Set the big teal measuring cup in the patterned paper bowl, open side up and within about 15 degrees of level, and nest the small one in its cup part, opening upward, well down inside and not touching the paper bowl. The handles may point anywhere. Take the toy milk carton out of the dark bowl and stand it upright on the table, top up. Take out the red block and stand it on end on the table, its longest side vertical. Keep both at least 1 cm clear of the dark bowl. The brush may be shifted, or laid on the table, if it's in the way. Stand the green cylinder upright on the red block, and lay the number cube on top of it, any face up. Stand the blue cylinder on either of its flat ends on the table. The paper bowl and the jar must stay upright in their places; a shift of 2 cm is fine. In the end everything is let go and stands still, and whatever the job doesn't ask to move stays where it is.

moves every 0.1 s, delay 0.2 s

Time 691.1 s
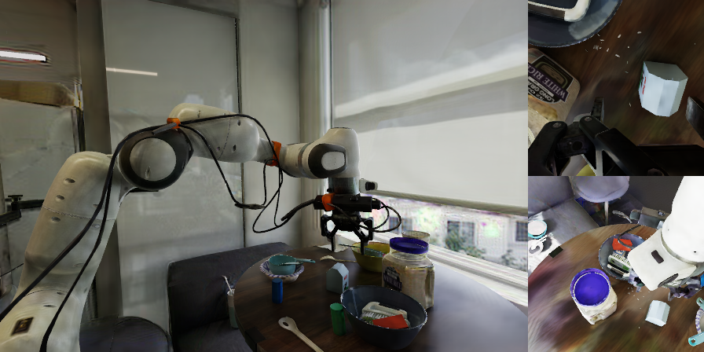C504 R560570427507600504413505548077e445500376

R498500451495490496500
R499499459496492495500
R500500458496492494500
R500501456495491494500
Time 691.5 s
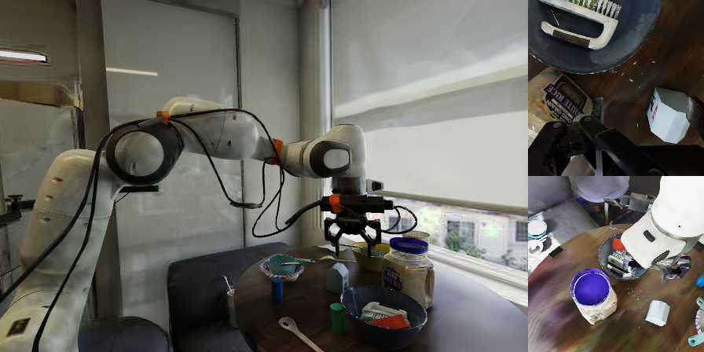C504 R560570418507600502409506542077e443498373

R501502451495489494500
R500502461496492494500
R500504459496492494500
R500506458496491494500
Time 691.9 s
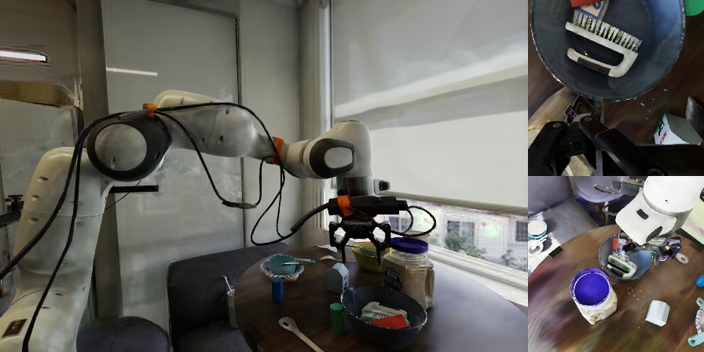C504 R561569406509600500406509534077e440496369

R501508453496489493500
R500507462496492494500
R499511465496492494500
R499514471496493494500
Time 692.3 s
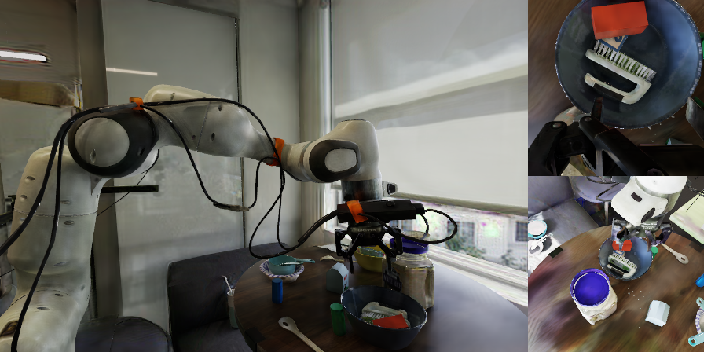C504 R562570394512599500404512526077e437494365

R499516474496493495500
R499516476497494495500
R500514479497495495500
R500509484497496495500
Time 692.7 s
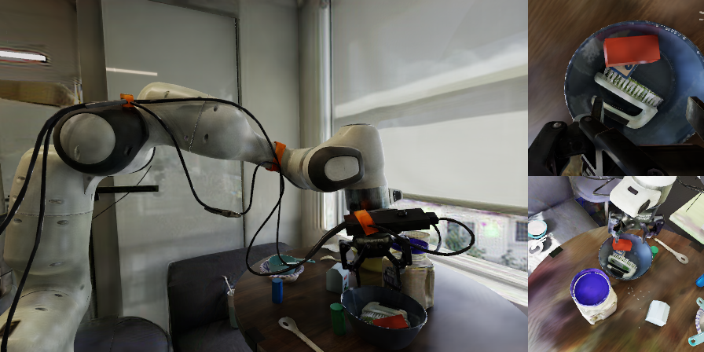C504 R562574385514599499403514519077e435493363

R499508489497497496500
R499508492497497496500
R500509493498498496500
R501510492498498496500
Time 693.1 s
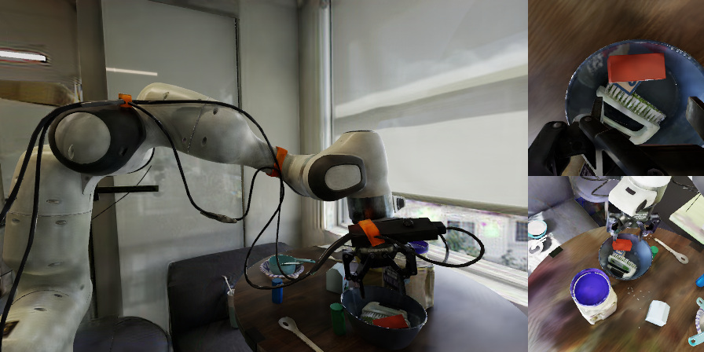C504 R562577382515599499403515517077e435493362

R501511492498498496500
R501510492498498496500
R501508494498498496500
R501505495498499497500
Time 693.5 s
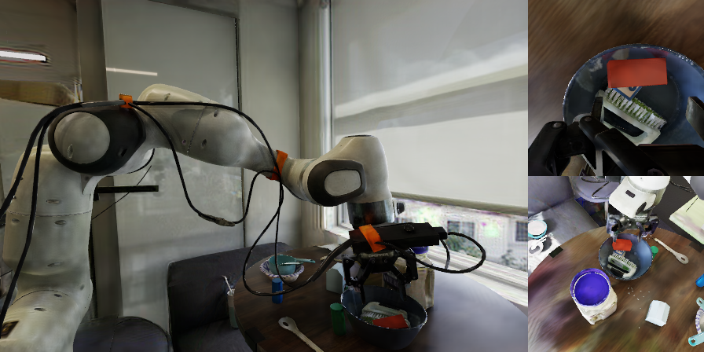C504 R562579381516599499402516516077e435493362

R501503496498499497500
R502502496498499497500
R502502496498499497500
R502502496498499497500
R501502496498499497500
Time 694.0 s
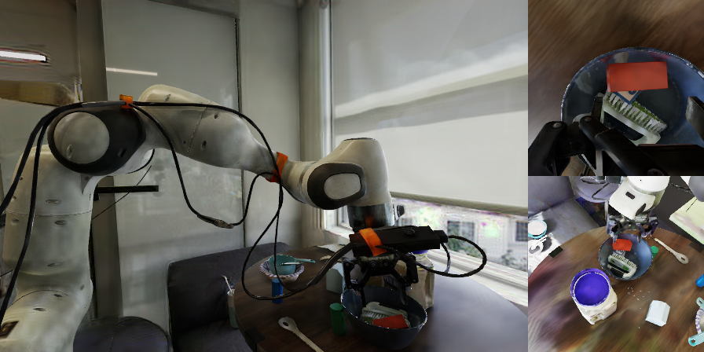C504 R563580381516599499402516515077e435493362

R499501498
R498500499
R497499501
R498498501
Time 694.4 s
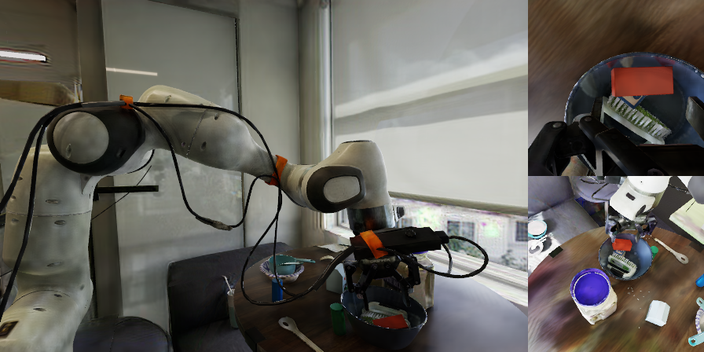C504 R563581380518598497403518514077e435493362

R499498501
hold
hold
hold
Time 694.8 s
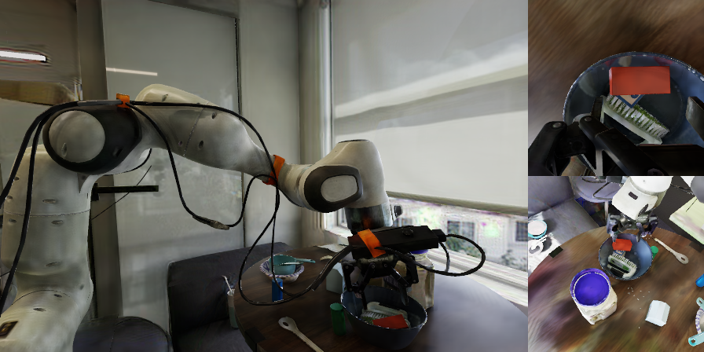C504 R563580380519598498403519513077e434493362

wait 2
R502508500
R504514500
R504514500
R506516500500502500500
R506515500
R507514501
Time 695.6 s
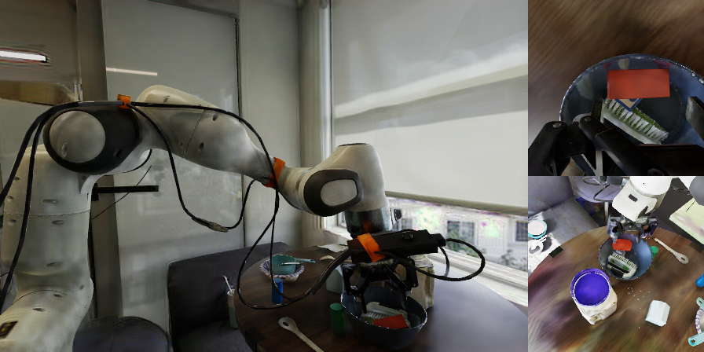C504 R562583380518598497403519514077e434493362

R507513501
R506511501
R506511500
R506511500
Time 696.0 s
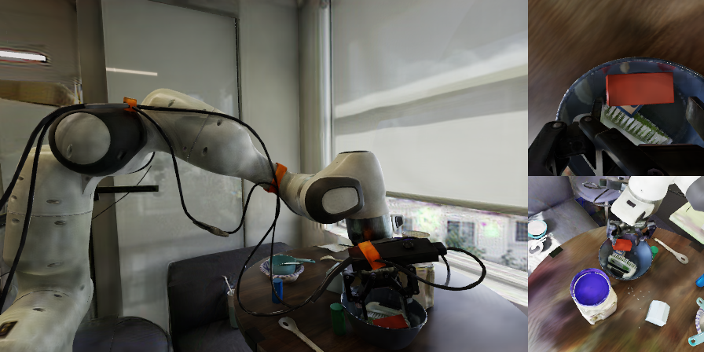C504 R563586380518598497403519515077e436493362

R506510500500501499500
R506508500
R505506501
R504504501
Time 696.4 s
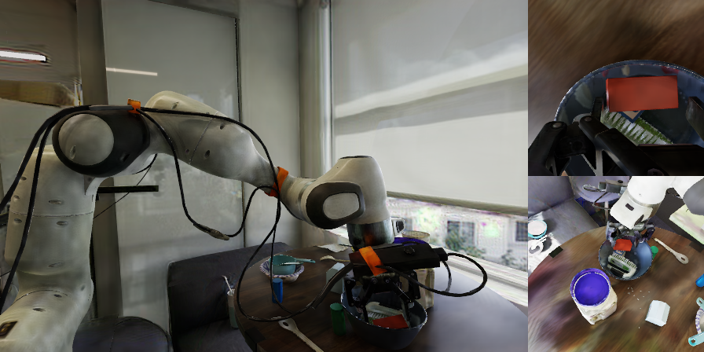C504 R564588379519598497403519515077e437494362

R504503500
R504502500
R504502500
R504502500
R503502500
R503501500499500500460
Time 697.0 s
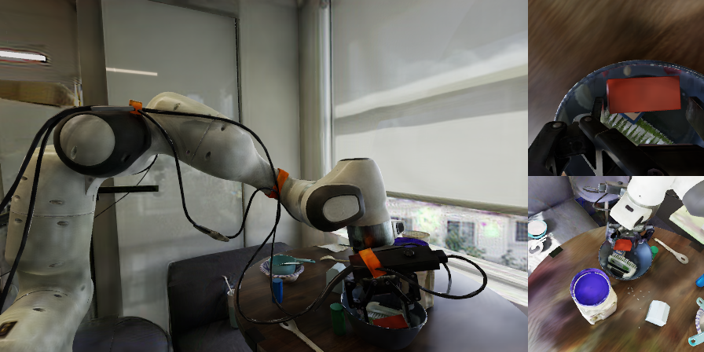C504 R564589380519598497403519516077e437494363

R503500500499500500460
R502499500500500500460
R502498501500500500460
R502498501500500500460
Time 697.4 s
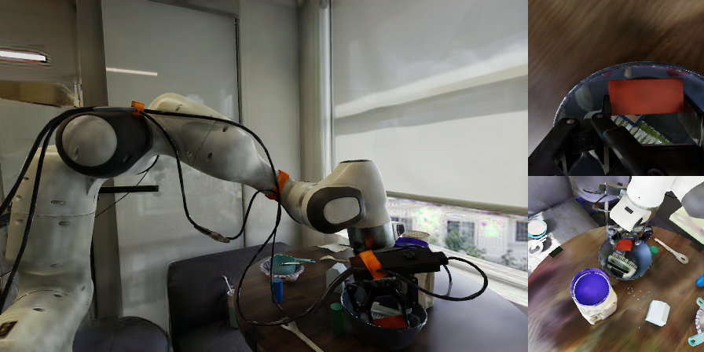C504 R564590379519598497403520516062e438494363

R502498501500500500460
hold
hold
hold
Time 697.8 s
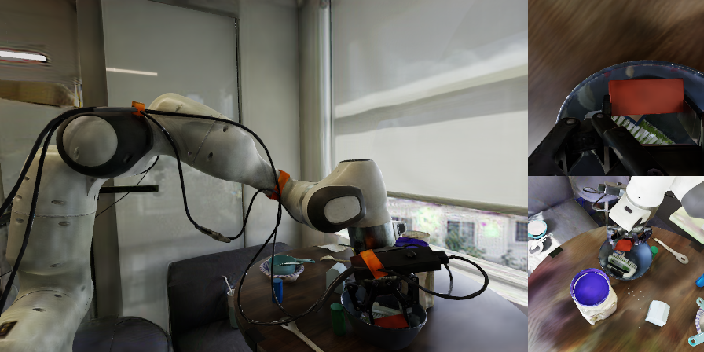C504 R565590380520598497403520516062e438494363

hold
hold
hold
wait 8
R496486501
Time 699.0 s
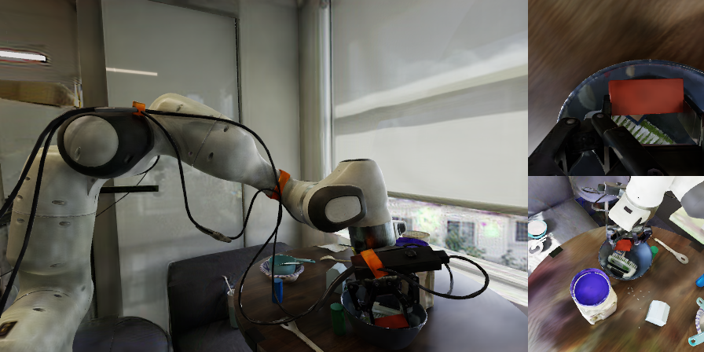C504 R565590380519598497403520516062e438494363

R493473502500499501490
R484457507498492502490
R476446512497485503490
R470449517495478504490
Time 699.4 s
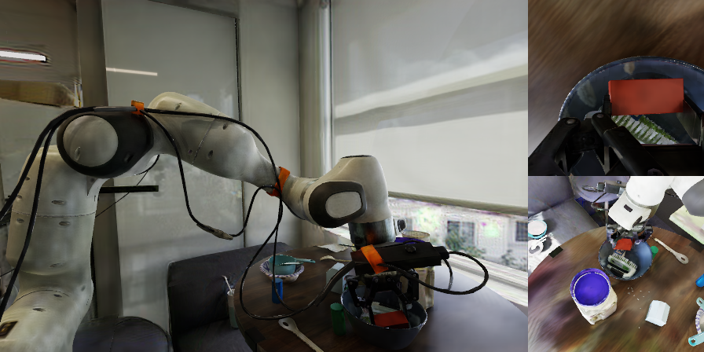C504 R564585380518598496403518515062e436494363

R466457520494475505490
R465468521493473505490
R464477522492472504490
R464482522491472504490
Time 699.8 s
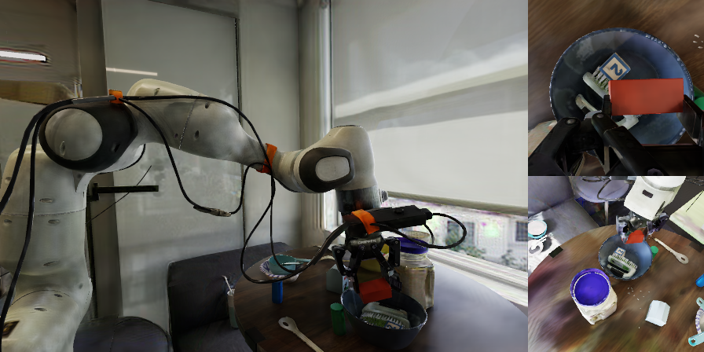C504 R555571387514599495401513494062e430491362

R463484522491471503490
R463489521491471503490
R464494519492471502490
R466503515492471502490
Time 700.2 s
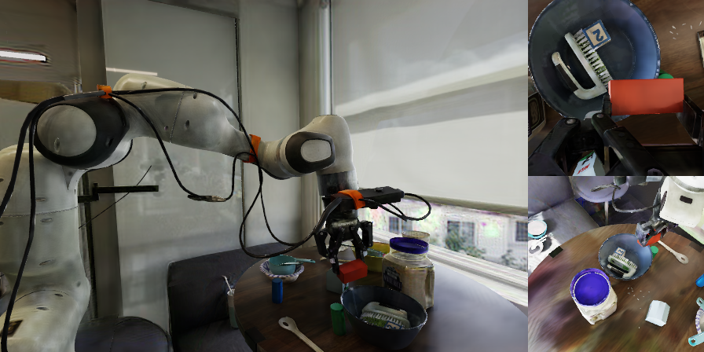C504 R546565396512599489406508467062e425490362

R467511512491471501490
R470520509491471500490
R473527508491471500490
R478534507492471498490
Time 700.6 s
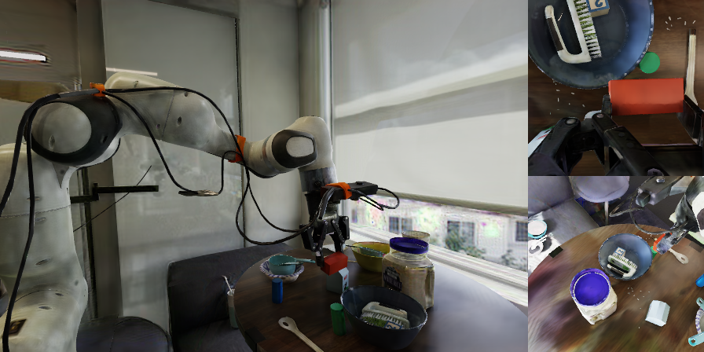C504 R538566402512598484418501443062e421489363

R482540506493470498490
R484545505493470497490
R484546505493471497490
R487534503496478497490
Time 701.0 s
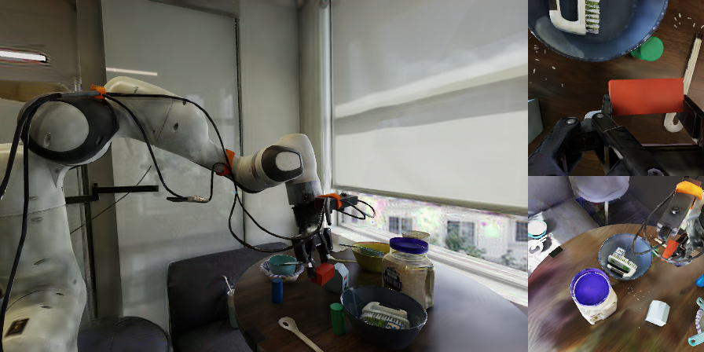C504 R533575404516596479433495426062e418488363

R488530502498482497490
R491525500499485497490
R492524499499487497490
R492522500499489497490
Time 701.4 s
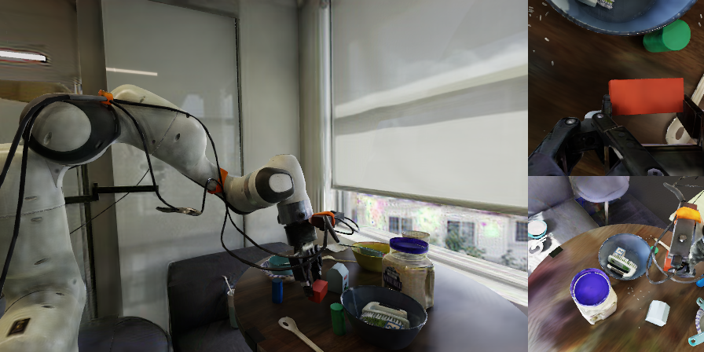C504 R531587406522595477449491414062e418488363

R492519501500490498490
R493517501500492498490
R495515501501493499490
R496514501501494499490
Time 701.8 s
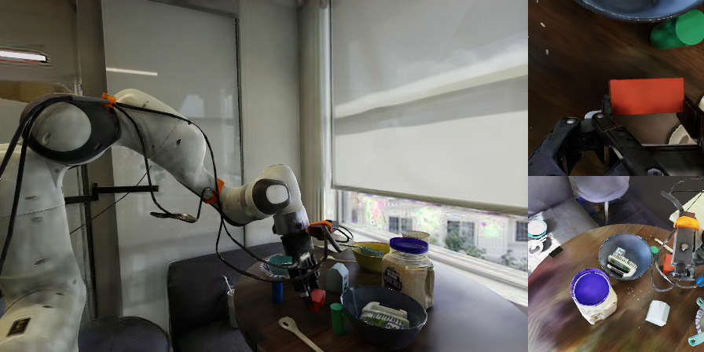C504 R530592406525594477454490412062e418488363

R497514501501495499490
R498514501501495499490
R498514501501496499490
R498511501502496499490
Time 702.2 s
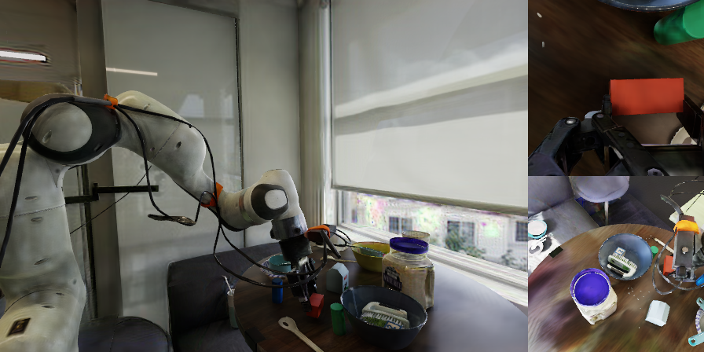C504 R529595406525594477456490411062e418488363

R499508501502496498490
R499506501502497498490
R499505500501497498490
R498505500501497499490
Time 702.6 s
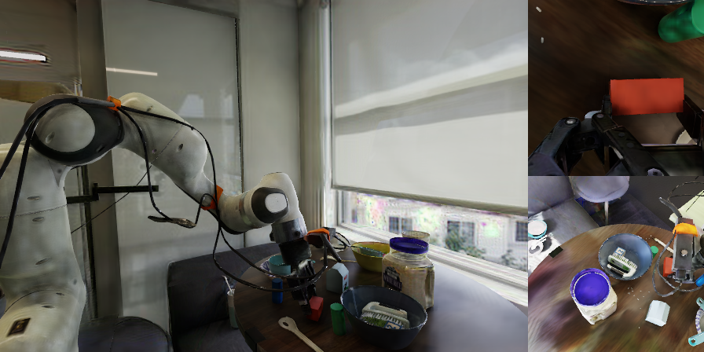C504 R529596406525594477457490410062e419488363

R498505500502497499490
R498504499501498499525
R498502498501498499525
R499500497500499499525
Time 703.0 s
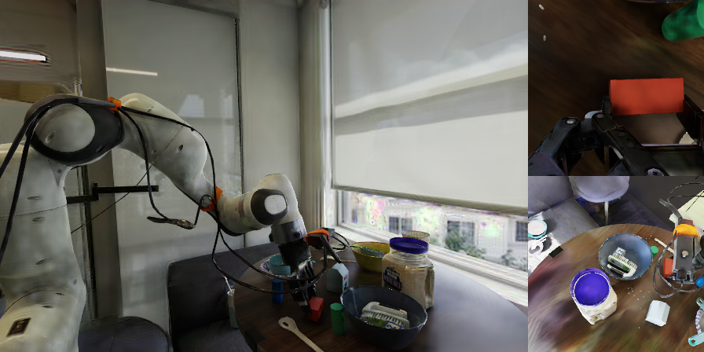C504 R529598407526594478458491410062e419488363

R499498497500499500517
R499497498500499500508
R499497499
hold
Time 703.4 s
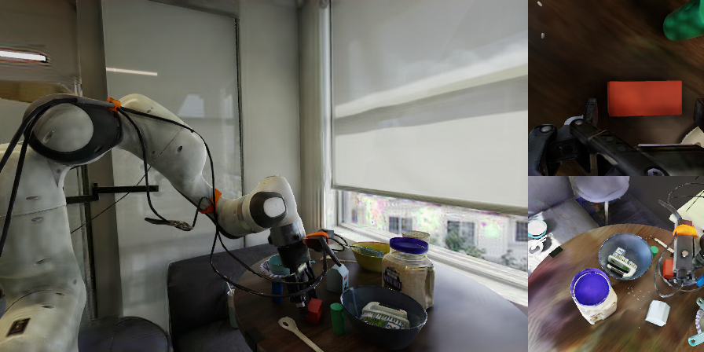C504 R529598406527594479459491409087e418488363

hold
hold
hold
hold
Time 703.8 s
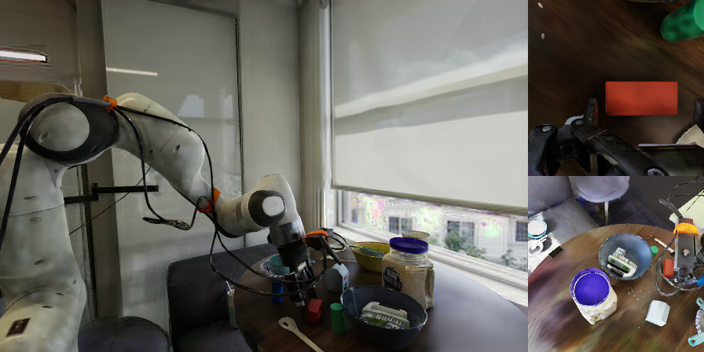C504 R529597406528594479459491409087e418488363

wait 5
R501494502500505499500
R501486502500509499500
R502482504499516497495
R503480505498522496495
R504482507497526495494
R505485507496527494500
R508490507495528494495
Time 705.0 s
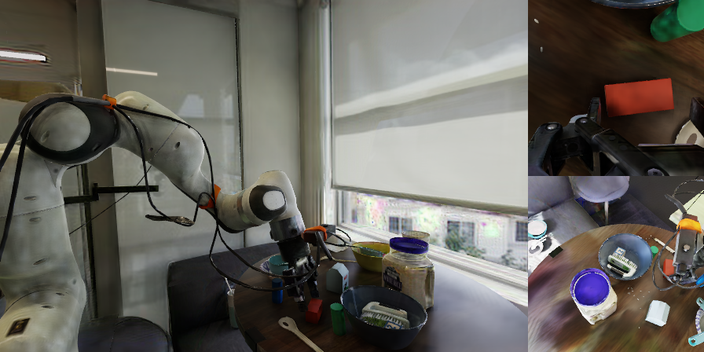C504 R529593407526593475445493417082e418488363

R510493507494528494500
R511495507494528494494
R512495508493528494500
R512495508493529495500
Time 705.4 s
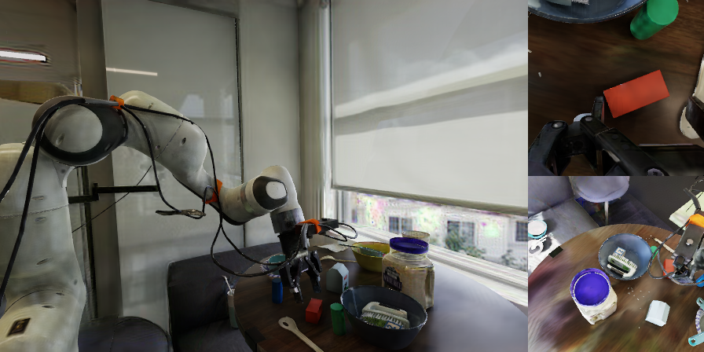C504 R529590408523591466425494434076e421489366

R512495509493529495500
R512495509492528495495
R512496509492528495495
R511496509491528495494
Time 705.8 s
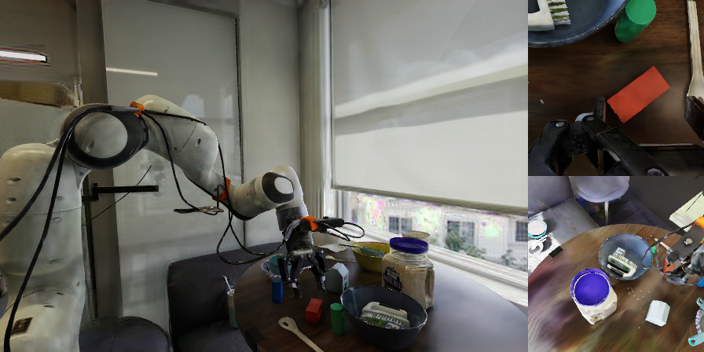C504 R530589409516589457410495457072e427491370

R511496510491528496500
R511496510491529496495
R510497511492529497500
R509498511492529498495
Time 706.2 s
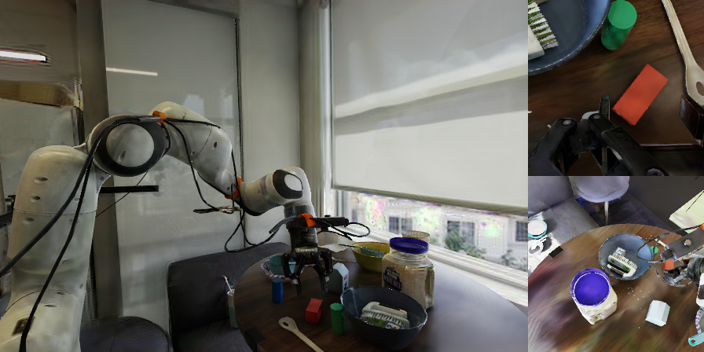C504 R530589409507586449403496478066e434495375

R508499512493529498500
R507500511493530499495
R506501511492530499500
R506502511492529500500
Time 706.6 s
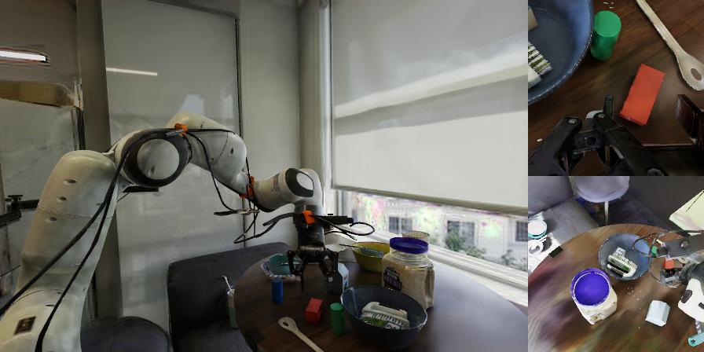C504 R532588410493582443400497507059e443501381

R505503510492527500500
R504505509494522500500
R502506507495517499500
R501506505496512499500
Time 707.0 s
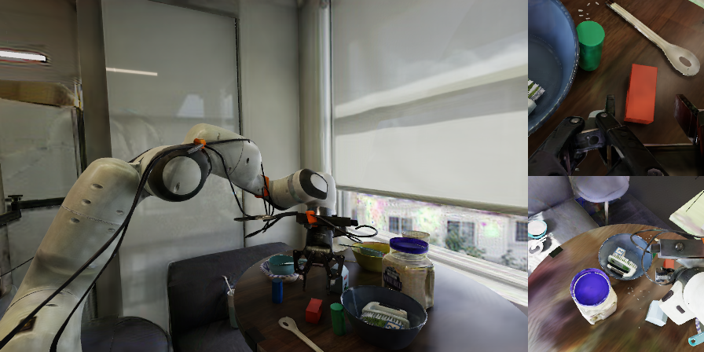C504 R533589410479578442405498531057e451508386

R499502505496509499500
R498499505497507499500
R498498506498505499500
R498498506498505499500
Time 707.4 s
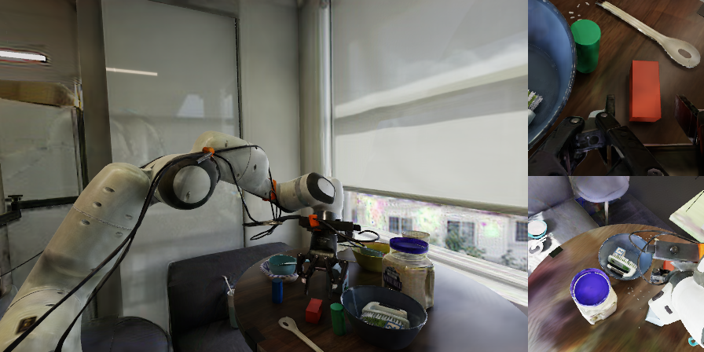C504 R533591410475577442407498538057e454511387

R498498505498504500500
R498498505498504500500
R499499505498503500500
R500500504
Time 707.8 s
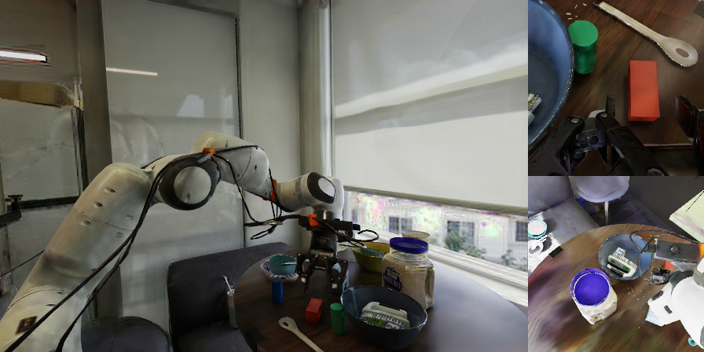C504 R533590410474577442408499539057e454512388

R501501502
hold
hold
hold
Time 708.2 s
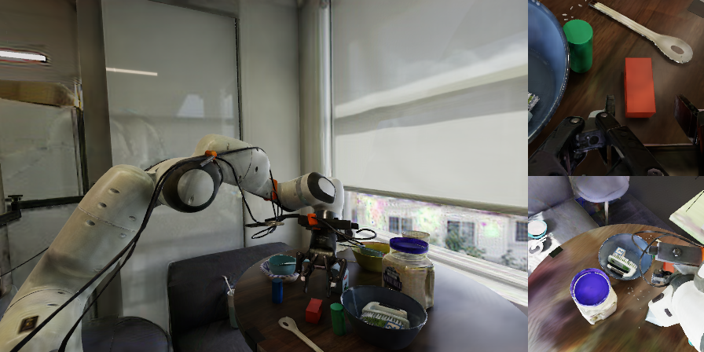C504 R533590412473576441409499541057e455513389

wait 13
R497504496
R495509492
R495509492
R495511491
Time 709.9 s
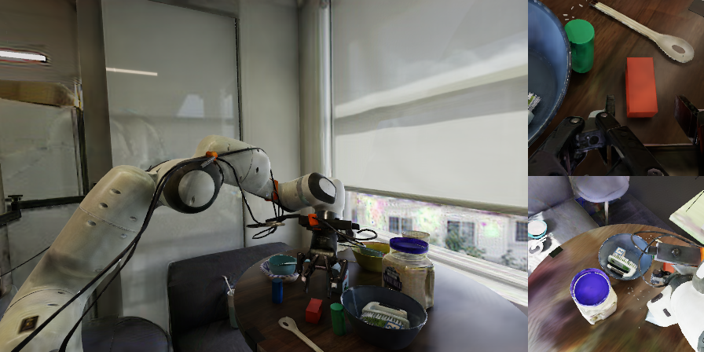C504 R533591411473576441409499542057e455514389

R496512491
R497512492
R497511492
R498510494
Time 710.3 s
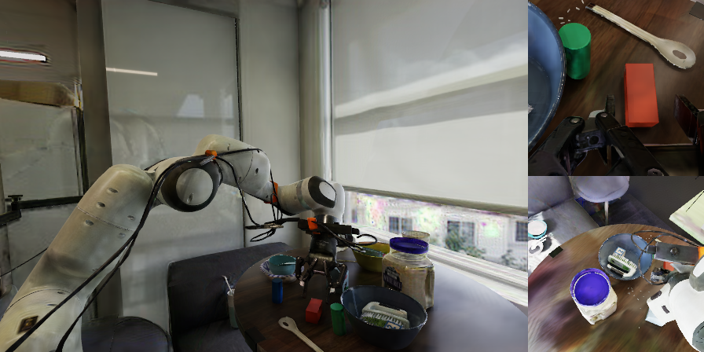C504 R531593409471575441409498542057e454512388

R498510494
R498510494501500497500
R498509495501500497500
R499507496501500497500
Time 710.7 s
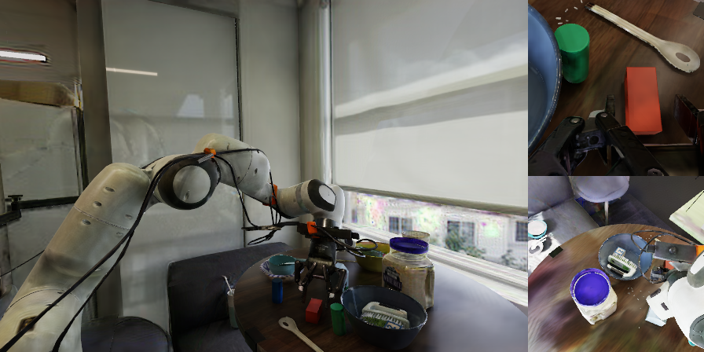C504 R530595407471575441409498541057e454511387

R500505498501500497500
R501504499501500497500
R502504499501500497500
R502504500501500497500
